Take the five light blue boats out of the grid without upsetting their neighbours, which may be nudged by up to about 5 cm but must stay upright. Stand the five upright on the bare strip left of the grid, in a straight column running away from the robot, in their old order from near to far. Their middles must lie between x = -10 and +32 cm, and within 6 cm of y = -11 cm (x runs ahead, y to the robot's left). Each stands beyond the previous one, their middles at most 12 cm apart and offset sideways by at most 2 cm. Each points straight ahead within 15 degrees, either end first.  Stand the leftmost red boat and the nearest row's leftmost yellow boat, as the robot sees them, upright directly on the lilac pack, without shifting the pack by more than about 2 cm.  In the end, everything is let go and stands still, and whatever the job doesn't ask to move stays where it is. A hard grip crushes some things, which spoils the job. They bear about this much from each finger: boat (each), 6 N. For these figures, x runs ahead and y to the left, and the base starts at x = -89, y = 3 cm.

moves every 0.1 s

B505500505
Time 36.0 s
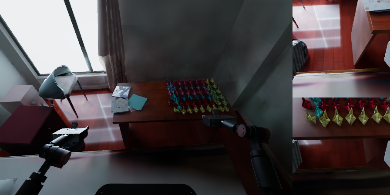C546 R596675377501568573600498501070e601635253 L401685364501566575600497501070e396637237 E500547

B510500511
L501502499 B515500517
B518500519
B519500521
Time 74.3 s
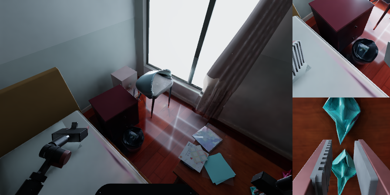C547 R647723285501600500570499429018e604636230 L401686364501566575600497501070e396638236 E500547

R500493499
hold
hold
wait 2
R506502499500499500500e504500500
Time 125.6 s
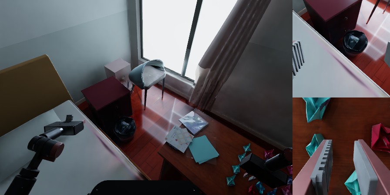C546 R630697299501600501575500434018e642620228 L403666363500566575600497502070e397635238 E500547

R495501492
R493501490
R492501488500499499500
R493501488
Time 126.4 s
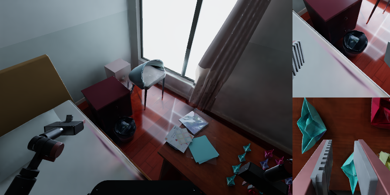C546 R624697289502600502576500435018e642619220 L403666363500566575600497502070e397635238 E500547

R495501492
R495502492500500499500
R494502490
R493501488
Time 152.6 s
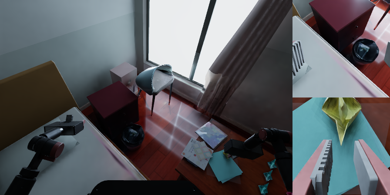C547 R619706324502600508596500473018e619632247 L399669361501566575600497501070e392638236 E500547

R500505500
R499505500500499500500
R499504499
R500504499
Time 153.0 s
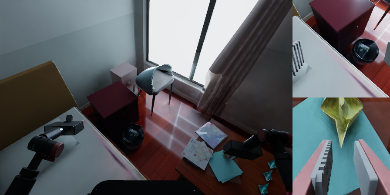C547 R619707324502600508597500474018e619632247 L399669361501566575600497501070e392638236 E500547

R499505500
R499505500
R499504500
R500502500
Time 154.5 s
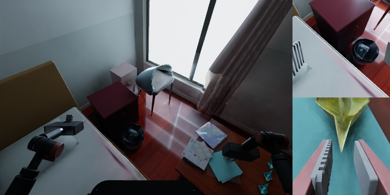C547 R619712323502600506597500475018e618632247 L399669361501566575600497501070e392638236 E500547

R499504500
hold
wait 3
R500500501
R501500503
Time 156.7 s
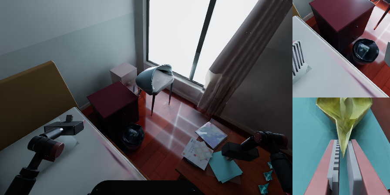C547 R619712323502600506597500476006e618632248 L399669361501566575600497501070e392638236 E500547

R500471500e506498498
R500467500e507498499
R501483500e504499499
R500497499
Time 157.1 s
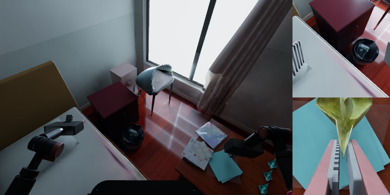C547 R619703324502600507597499477006e619632249 L399669361501566575600497501070e392638236 E500547

hold
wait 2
R498502505e498500503
R492505517500498501500e493499515
R484507531501495501500e487497529
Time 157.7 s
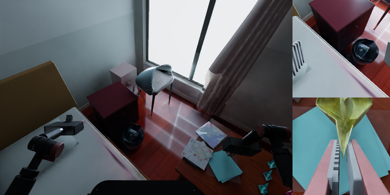C547 R617705328501600506598500478006e617631253 L399669361501566575600497501070e392638236 E500547

R478507542501493501500e482494539
R474506548500491501500e479490547
R472502548500490500500e478485548
R475498542501490499500e480484541
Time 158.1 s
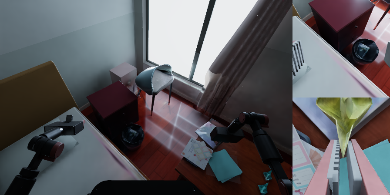C547 R606707346500600507600501491006e610627271 L399669361501566575600497501070e392638236 E500547

R480496534501491499500e484485532
R488497521500494499500e490490521
R495498508e496496508
hold
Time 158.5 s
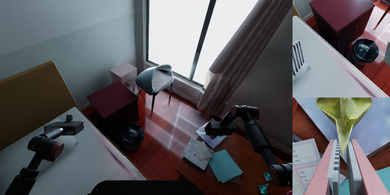C547 R602706354500600507600500499006e606623279 L399669361501566575600497501070e392638236 E500547

hold
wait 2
R500503500
R500504500
R500504500
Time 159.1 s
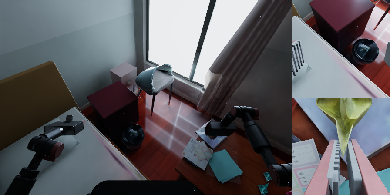C547 R602707354500600507600500498006e606623279 L399669361501566575600497501070e392638236 E500547

R500505500
R500505500
R500504500
R500504500
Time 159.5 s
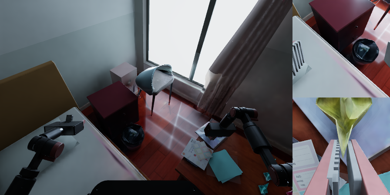C547 R602709354500600507600500498006e605623279 L399669361501566575600497501070e392638236 E500547

R500504500
R500504501
R500504501
R500504500
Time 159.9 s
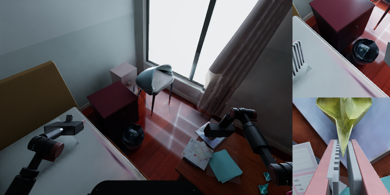C547 R602710354500600507600500498006e605622279 L399669361501566575600497501070e392638236 E500547

R500503500
hold
hold
hold
hold
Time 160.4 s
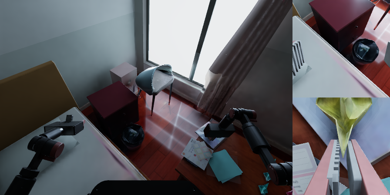C547 R602711354500600507600500498006e605622279 L399669361501566575600497501070e392638236 E500547

R500494500500500500512
R500488500500500500512
R500486500500500500506
R501486499
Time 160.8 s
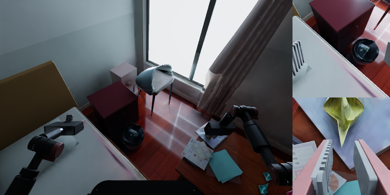C547 R602706355501600507600499500018e605622279 L399669361501566575600497501070e392638236 E500547

R501487499
R500488500
R500494500
hold
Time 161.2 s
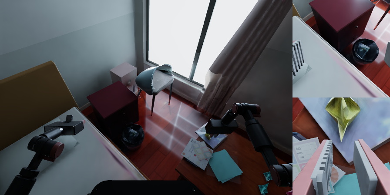C547 R602702355501600508600499500018e606623278 L399669361501566575600497501070e392638236 E500547

hold
hold
R500500497e501503496
R500502488500500502500e503508487
R500505476500500503500e504514476
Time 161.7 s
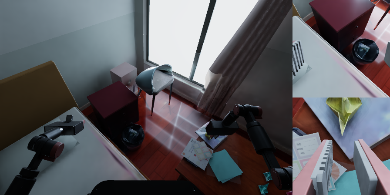C547 R602702351499600508600501499018e607625274 L399669361501566575600497501070e392638236 E500547

R503505464499501503500e505518466
R507503455499501503500e507519458
R511501449e508519451
R516498444499501501500e508516447
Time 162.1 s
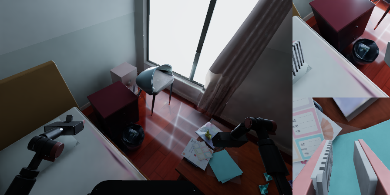C547 R604703335496600507600504498018e609632259 L399669361501566575600497501070e392638236 E500547

R520493442499502500500e508512446
R523490442499502498500e508508447
R522488446499501497500e508504451
R519487453499500497500e507500458
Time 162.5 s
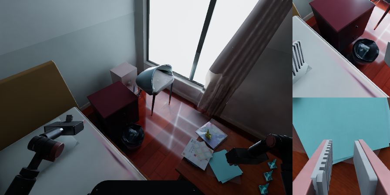C547 R614697310498600506600502496018e613635237 L399669361501566575600497501070e392638236 E500547

R515489464499500497500e505499468
R510493479e503499481
R504498492e501500492
R501500498
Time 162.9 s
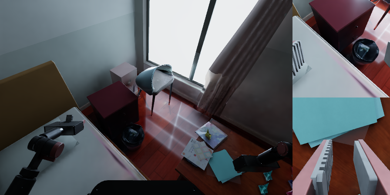C547 R617695302501600505600500495018e614635229 L399669361501566575600497501070e392638236 E500547

hold
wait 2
R503504494e500500494
R512512479499500502500e503498480
R524520460498500505500e506494464
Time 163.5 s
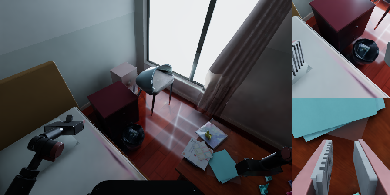C547 R621698296498600505600502496018e615633223 L399669361501566575600497501070e392638236 E500547

R538523443498501505500e508488451
R550521431498502503500e510482444
R559515425e511475442
R563506425500502498500e511471446
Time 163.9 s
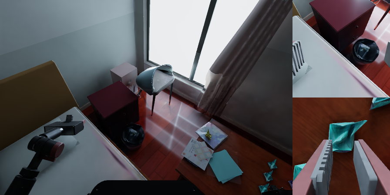C547 R643706267495600503600506495018e619626202 L399669361501566575600497501070e392638236 E500547

R561497432500503495500e509470453
R551492447500502495500e507474465
R533493468500501496500e505483480
R512497487e502493492
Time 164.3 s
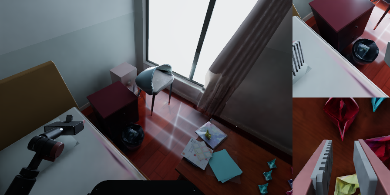C547 R661703248501600503600499492018e622617188 L400669361501566575600497501070e392638236 E500547

R502500497
hold
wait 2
R499509500e498503502
R498525500500502500500e493509506
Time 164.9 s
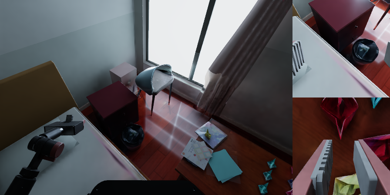C547 R661706248501600503600499492018e621617188 L399669361501566575600497501070e392638236 E500547

R497528500500503500500e492510508
R497514500e495505504
R499503500
hold
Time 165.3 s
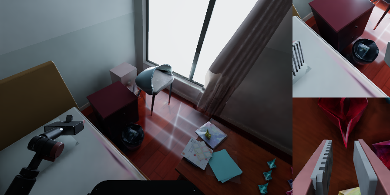C547 R660711248501600503599499490018e619619190 L399669361501566575600497501070e392638236 E500547

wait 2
R501502501
R501503501
R501504501
R500505500
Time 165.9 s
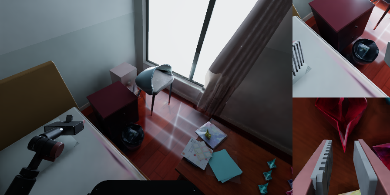C547 R660712248501600503599499490018e619620191 L399669361501566575600497501070e392638236 E500547

R500505500
R501504500
R501504500
R500502500
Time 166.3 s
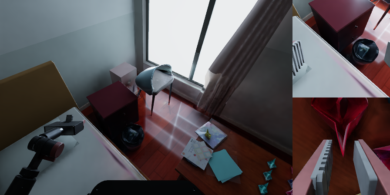C547 R661714248501600503599499490018e619620191 L399669361501566575600497501070e392638236 E500547

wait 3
R500502500
R500503500
hold
hold
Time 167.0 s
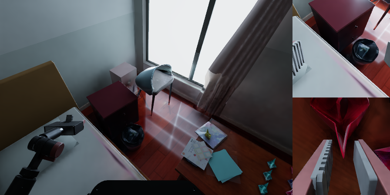C547 R660715248501600503599499490018e619620191 L399669361501566575600497501070e392638236 E500547

hold
hold
R500500500500500500489
R500500500500500500489
hold
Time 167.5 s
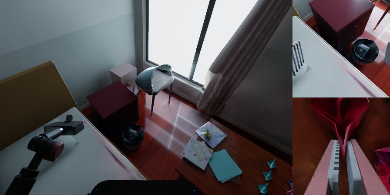C547 R660715248501600503599499490005e619620191 L399669361501566575600497501070e392638236 E500547

hold
hold
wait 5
R501490500e502497497
R501468501501501501500e506491491
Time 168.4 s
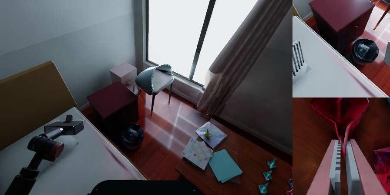C547 R660711249501600504599499490004e619620191 L399669361501566575600497501070e392638236 E500547

R501452500e509486486
R500460498499499500500e508487489
R499483499e504494495
R499497500
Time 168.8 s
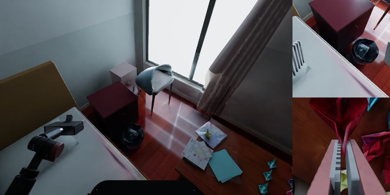C547 R661699249501600504600500490004e622616188 L399669361501566575600497501070e392638236 E500547

hold
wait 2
R498501505e498503503
R490504518e497512514
R480506536500499502500e494522528
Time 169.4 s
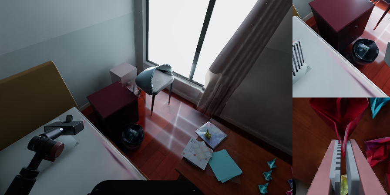C547 R658700254500600503600500490004e621619192 L399669361501566575600497501070e392638236 E500547

R473504552500498503500e493529543
R471498563500498502500e492530553
R473491568501497500500e492527559
R476484567e492521559
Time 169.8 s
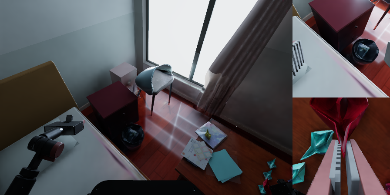C547 R646698279498600503600502494004e619630213 L399669361501566575600497501070e392638236 E500547

R481480560501499498500e493514555
R487481547e494508545
R492487529501500498500e496504528
R497494511e498501510
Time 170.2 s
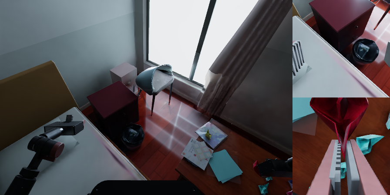C547 R641691296501600504600500494004e617634229 L399669361501566575600497501070e392638236 E500547

R499499502
hold
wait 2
R500502503e500500503
R500506510500501501500e498501510
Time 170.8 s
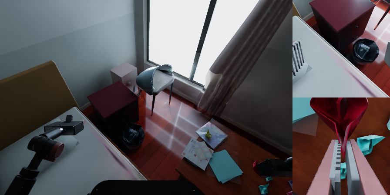C547 R641692296501600504600499494004e616634229 L399669361501566575600497501070e392638236 E500547

R499512520500503502500e495502520
R497517531501504502500e492502529
R494520539501504501500e490501536
R490521545500504501500e489498542
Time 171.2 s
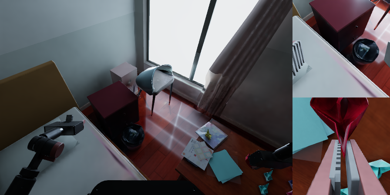C547 R640700310499600504599502488004e613634243 L399669361501566575600497501070e392638236 E500547

R485520550500503502500e488495548
R481518553e487491550
R477514554500498501500e487487550
R474510553500496500500e487483549
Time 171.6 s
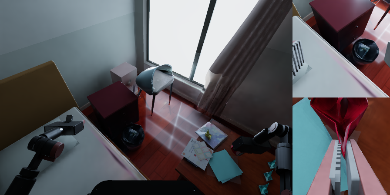C547 R631707331497600503599503488004e608630263 L399669361501566575600497501070e392638236 E500547

R473505551500496499500e487481546
R473501546500495498500e488480541
R475497540501494498500e489480535
R479496533501494498500e491482528
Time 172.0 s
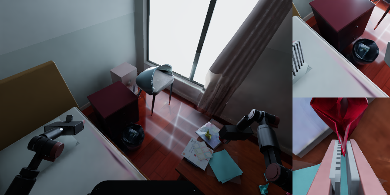C547 R621708349499600503600501496004e603622279 L399669361501566575600497501070e392638236 E500547

R484496524500495499500e494485521
R491497514e497491512
R497498506e498497504
hold
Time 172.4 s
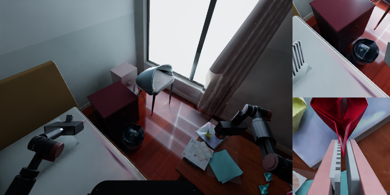C547 R617707354500600503600500500004e602618284 L399669361501566575600497501070e392638236 E500547

hold
hold
hold
R500502500
R500504500
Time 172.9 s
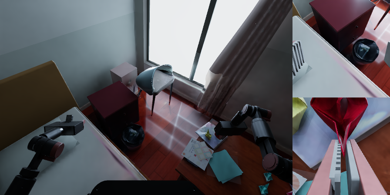C547 R617708354500600503600500500004e602618284 L399669361501566575600497501070e392638236 E500547

R500505500
R500504500
R500504500
R500504500
